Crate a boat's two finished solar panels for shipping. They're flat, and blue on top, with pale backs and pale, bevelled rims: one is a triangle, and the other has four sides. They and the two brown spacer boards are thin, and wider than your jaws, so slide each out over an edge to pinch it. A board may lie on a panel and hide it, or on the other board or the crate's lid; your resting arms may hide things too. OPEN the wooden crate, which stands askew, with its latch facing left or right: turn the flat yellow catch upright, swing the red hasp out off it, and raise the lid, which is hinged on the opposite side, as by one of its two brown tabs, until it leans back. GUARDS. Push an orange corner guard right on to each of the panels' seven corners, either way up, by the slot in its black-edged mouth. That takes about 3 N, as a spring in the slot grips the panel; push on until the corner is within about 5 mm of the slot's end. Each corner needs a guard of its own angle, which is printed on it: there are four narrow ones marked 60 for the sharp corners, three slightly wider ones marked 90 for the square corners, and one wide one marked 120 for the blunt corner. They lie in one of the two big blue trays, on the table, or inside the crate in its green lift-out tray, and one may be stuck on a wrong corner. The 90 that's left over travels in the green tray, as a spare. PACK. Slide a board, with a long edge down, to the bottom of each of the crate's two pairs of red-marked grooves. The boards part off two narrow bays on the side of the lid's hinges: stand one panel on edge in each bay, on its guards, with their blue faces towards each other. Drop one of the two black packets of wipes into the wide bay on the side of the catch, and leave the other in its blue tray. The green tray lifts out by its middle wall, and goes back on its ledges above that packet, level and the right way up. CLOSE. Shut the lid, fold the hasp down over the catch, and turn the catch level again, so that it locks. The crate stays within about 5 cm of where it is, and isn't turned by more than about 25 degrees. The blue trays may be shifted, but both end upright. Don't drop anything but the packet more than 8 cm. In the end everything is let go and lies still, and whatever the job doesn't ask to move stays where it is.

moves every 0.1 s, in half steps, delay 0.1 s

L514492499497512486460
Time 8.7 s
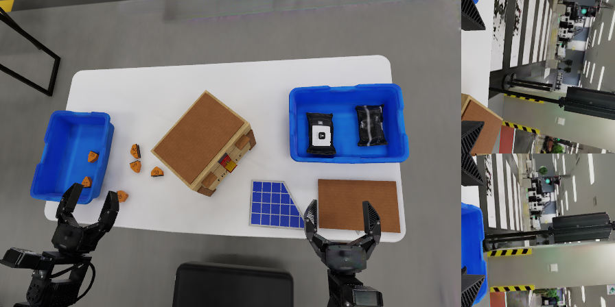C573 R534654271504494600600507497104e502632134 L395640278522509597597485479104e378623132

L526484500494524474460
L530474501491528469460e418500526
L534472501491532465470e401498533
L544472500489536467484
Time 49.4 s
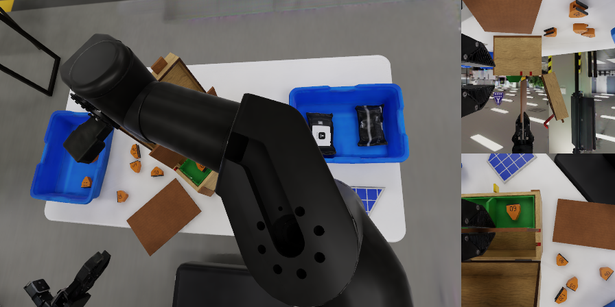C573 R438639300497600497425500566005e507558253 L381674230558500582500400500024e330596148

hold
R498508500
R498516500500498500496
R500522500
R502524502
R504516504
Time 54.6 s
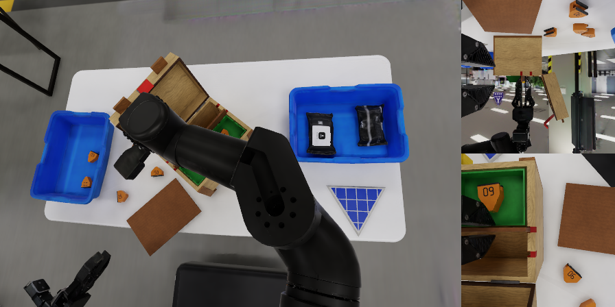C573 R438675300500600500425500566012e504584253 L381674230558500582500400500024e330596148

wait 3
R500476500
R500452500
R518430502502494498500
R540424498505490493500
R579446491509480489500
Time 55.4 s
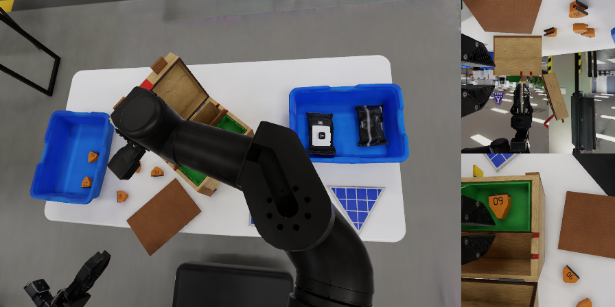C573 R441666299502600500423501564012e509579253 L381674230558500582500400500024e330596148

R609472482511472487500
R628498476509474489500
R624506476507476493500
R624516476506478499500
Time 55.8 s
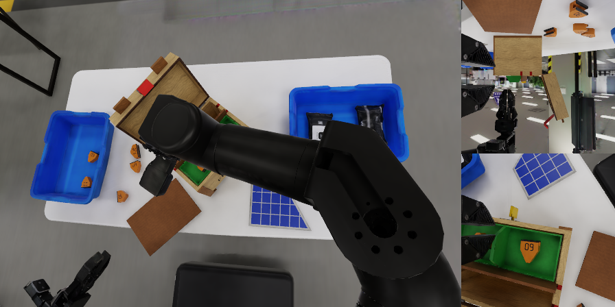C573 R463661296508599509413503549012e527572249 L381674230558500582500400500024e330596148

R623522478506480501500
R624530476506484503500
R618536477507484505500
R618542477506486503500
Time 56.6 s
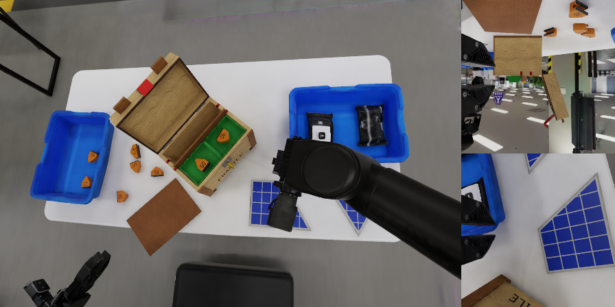C573 R511676288499597522403493524012e562572223 L381674230558500582500400500024e330596148

R616566477508488499500e531506449
R612566477510488495500
R613568481513490493500
R598570475513490491500
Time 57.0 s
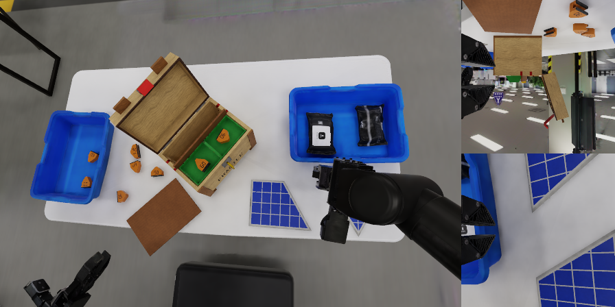C573 R534689286497595531401493513012e568574213 L381674230558500582500400500024e330596148

R592566475513490489500
R568554480509492491500
R555542483507496491500
R527522491504498496500
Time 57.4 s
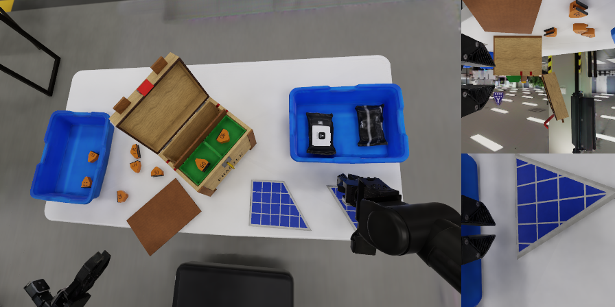C573 R550701283501592540400499505012e571578207 L381674230558500582500400500024e330596148

R511510491
R504500498
R504500500
hold
hold
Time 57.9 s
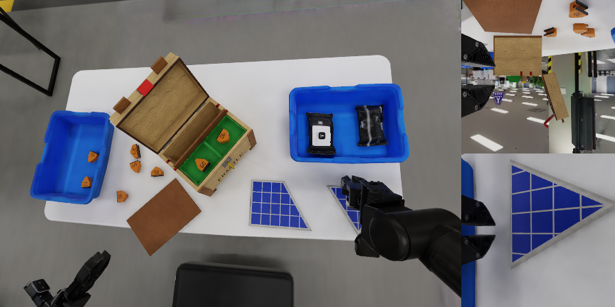C573 R552703282501591541400500504012e571579206 L381674230558500582500400500024e330596148

hold
hold
R497512506500500500539
R493524513500498500539
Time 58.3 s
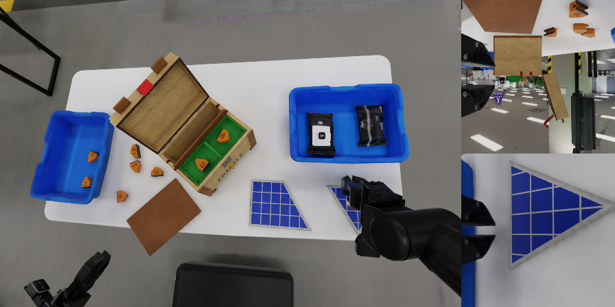C573 R552703282502591541400500505017e570579207 L381674230558500582500400500024e330596148

R491530513500498500529
R495530511500500498511
R496526504
R498522500
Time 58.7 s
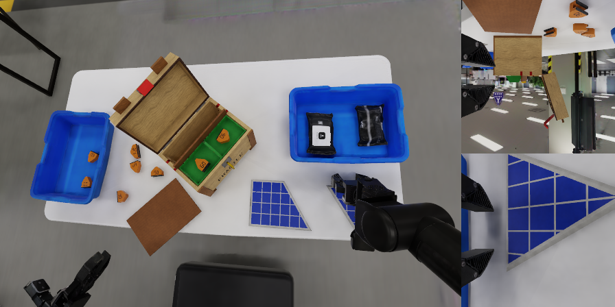C573 R551708284502591541400500504050e568581211 L381674230558500582500400500024e330596148

R501514492
R501506486
R499502472500492500500
R496502458500484500500
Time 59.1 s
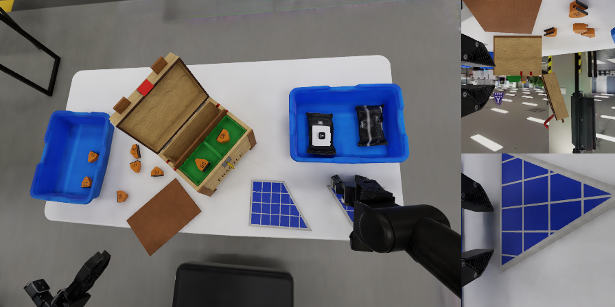C573 R551710283502591541400500503050e568582211 L381674230558500582500400500024e330596148

R496502452498480502500
R493502448498478502500
R495500446500476500500
R493502442498476500500
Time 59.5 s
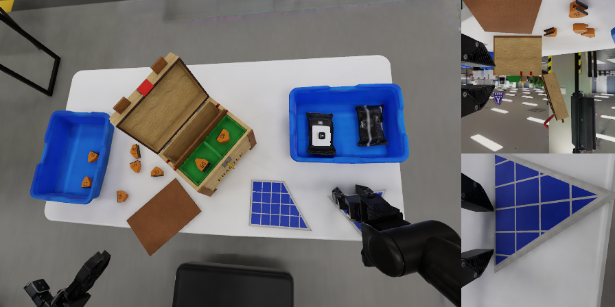C573 R551710274495591541401500487050e571581204 L381674230558500582500400500024e330596148

R492502440498476500500
R493500442500474500500
R493502444498478500500
R493502450498482500500
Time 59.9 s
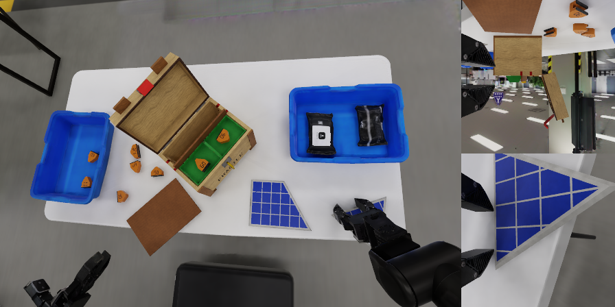C573 R550710263488591539405501469050e574580196 L381674230558500582500400500024e330596148

R496500474500490502500
R497500490
R498476500502502502500
R498450504502504504500
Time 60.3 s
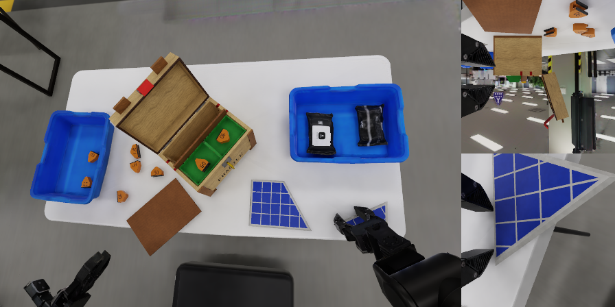C573 R549710257485591538407500463050e575579191 L381674230558500582500400500024e330596148

R499446506512520519500
R501450512521534532500
R509460491521538536500
R507462487521538536500
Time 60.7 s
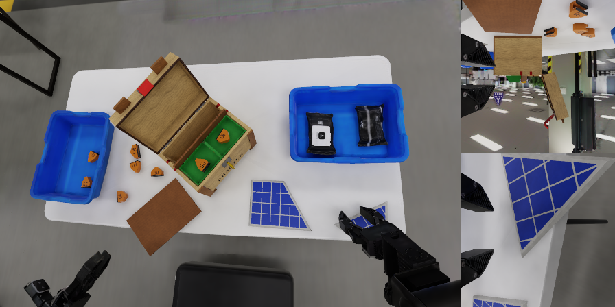C573 R550700259478584550403487479050e576578176 L381674230558500582500400500024e330596148

R504466478521540534500
R502464476523540532500
R499466466521538532500e473518408
R497466464523538532500e465524407
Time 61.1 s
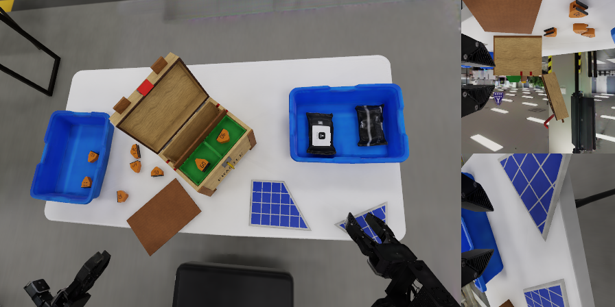C573 R551691255476568570407464503050e573580159 L381674230558500582500400500024e330596148

R495468466527540532500
R494476458527540530500
R494488452527540530500
R492496453529540529500
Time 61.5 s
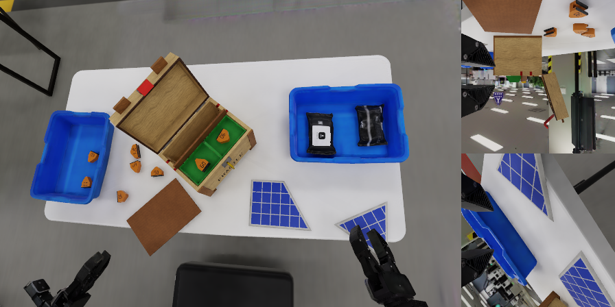C573 R552685247487547587420443519050e563587141 L381674230558500582500400500024e330596148

R496514454529542527500
R498524456529542527500
R499534464529542527500
R503540468529540527500
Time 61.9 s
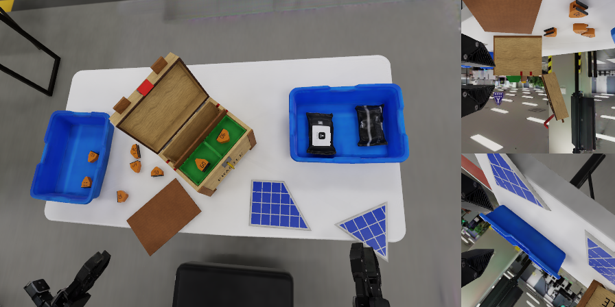C573 R551687238507526596441423525050e545602127 L381674230558500582500400500024e330596148

R504544474529540529500
R508548475527540530500
R506550481529538529500
R506554483529538529500
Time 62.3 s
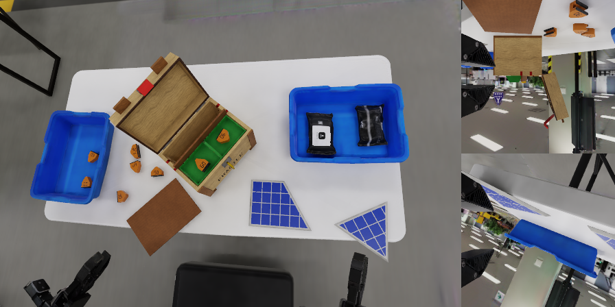C573 R553696231532510594467408520050e525618126 L381674230558500582500400500024e330596148

R509556487527538532500
R509556489527538532500
R511546493522532524500e477544550
R510540497518524520500e498534546
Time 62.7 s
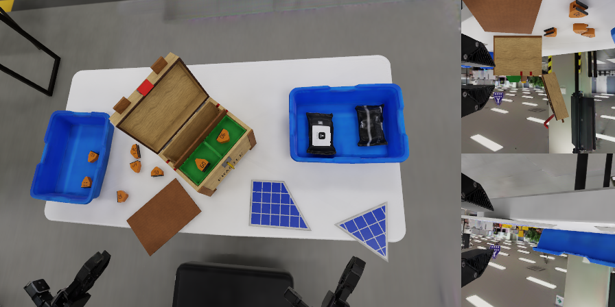C573 R555707227556501583493400506050e512630133 L381674230558500582500400500024e330596148

R500520504509510509500
R496506504
hold
hold
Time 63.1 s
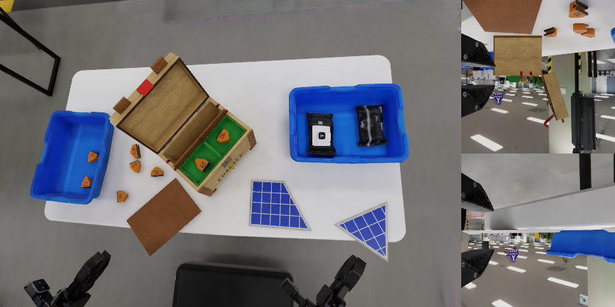C573 R556711227562500578500400500050e511634138 L381674230558500582500400500024e330596148

hold
R515498511500498500474
R532498519498496502474
R541496528498496502481
R539494534498498500493e546498516
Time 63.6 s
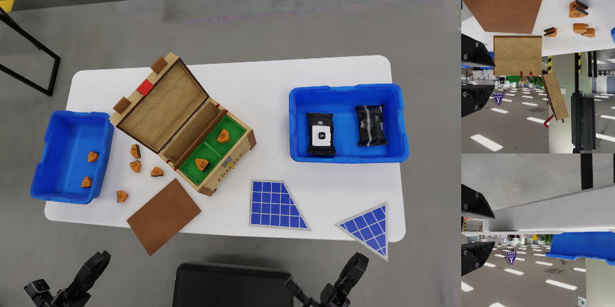C573 R559711229561502580501400502029e514634139 L381674230558500582500400500024e330596148

R534494537e542502522
R522496540
R510500521
R505500508
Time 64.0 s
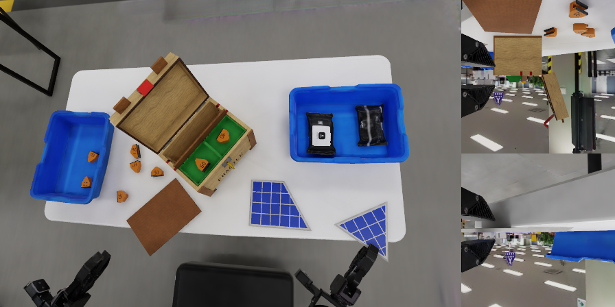C573 R565710236560502580501400502025e520634142 L381674230558500582500400500024e330596148

hold
hold
R502500500500500500476 L490496521505508506521
R502500500500500500476 L478492540507514511521
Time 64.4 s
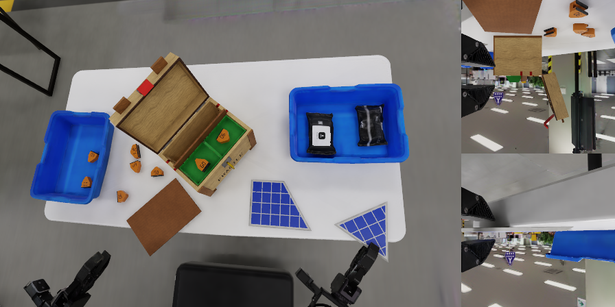C573 R565710236560502580501400502020e520634143 L381674230558500581501400500026e329596149

R500500502500500500485 L461486572512522523516
L454486585513526531506
L445488600514530541500
Re514498505 L445494602510530547500
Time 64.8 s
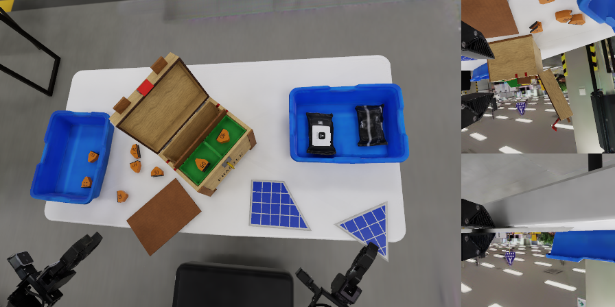C573 R565710236560502580501400502005e521634142 L373672245570506571518402491045e322592161

R500476498e523484484 L447498597507526552500e474464571
R496452496500498500496 L450504589505524552500e483470558
R466434497506482495496 L450510583503520552500
R442428499509468489496 L452514583503518554500
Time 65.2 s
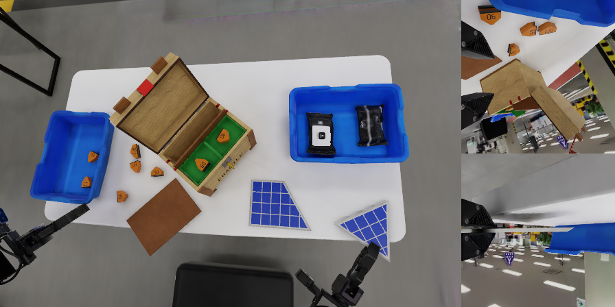C573 R564704237558501582500400501005e524630139 L362673264575531558550415481045e317586176

R418430502509458485496 L453518577501516554500
R402430505508452483496 L453520575501516554500
R398432506509448485496 L453526573503516554500
R402434503505448487496 L453528573503516554500
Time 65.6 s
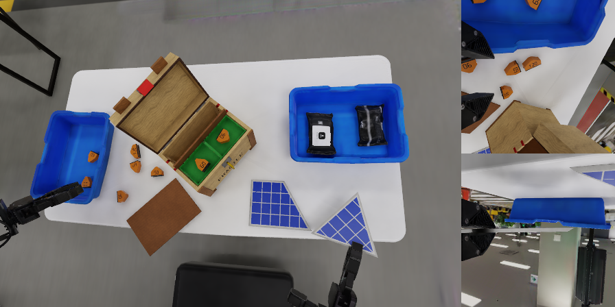C573 R547689239529490595489401493005e534621134 L352678280563560549576441473045e315581187

R404438503501448486496 L452534569503516554500
R402442503499446486496 L450536569505516552500
R402448503497446488496 L449542561505518550500
R404454503493448489496 L449548553503518550500
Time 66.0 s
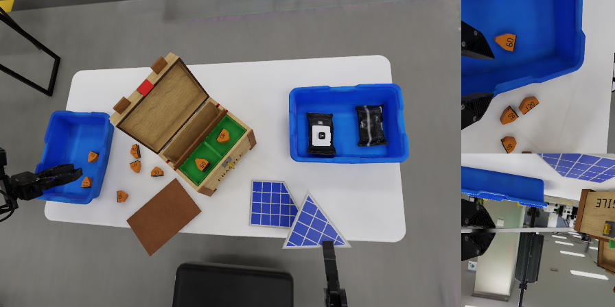C573 R526676241488489599481403487005e548610135 L342686294541579546589475463045e317578202

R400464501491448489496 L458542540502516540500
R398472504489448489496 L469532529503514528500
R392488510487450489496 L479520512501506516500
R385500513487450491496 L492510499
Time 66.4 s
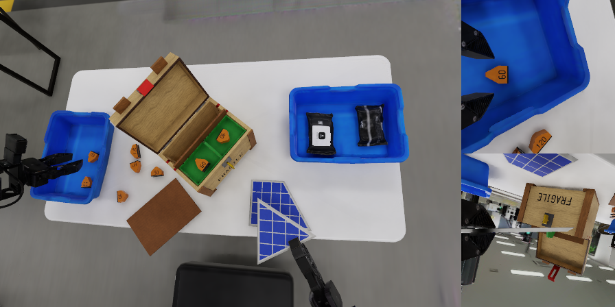C573 R505671242451500587477404487005e561601145 L334693303524586545588499453045e321577215

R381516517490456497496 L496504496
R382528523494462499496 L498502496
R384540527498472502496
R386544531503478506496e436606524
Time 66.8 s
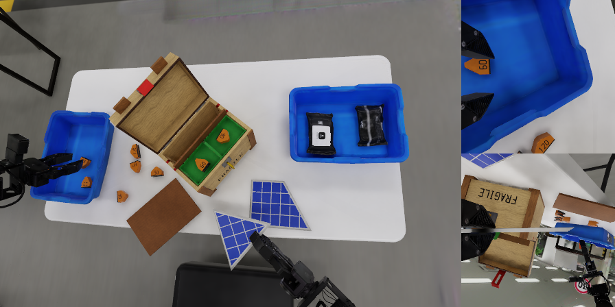C573 R480677245427509567476404487005e562607155 L334693303523587544588500453045e321577215

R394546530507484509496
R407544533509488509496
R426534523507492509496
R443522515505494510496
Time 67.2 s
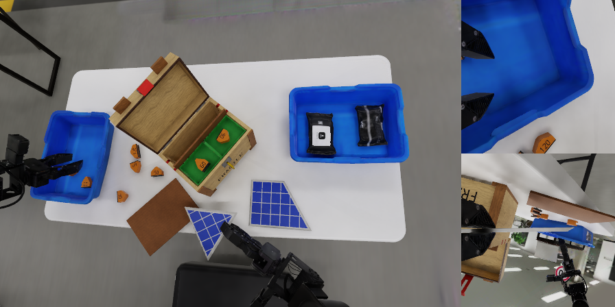C573 R459687250419504558482404480005e549626160 L333694302523587544588500453045e321577215

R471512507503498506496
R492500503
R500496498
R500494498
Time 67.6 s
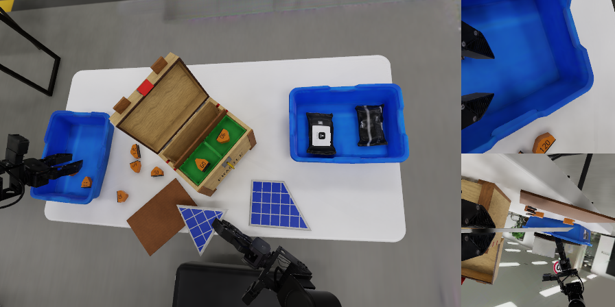C573 R454690252418501557484404478005e543631163 L333694302523587544588500453045e321577215

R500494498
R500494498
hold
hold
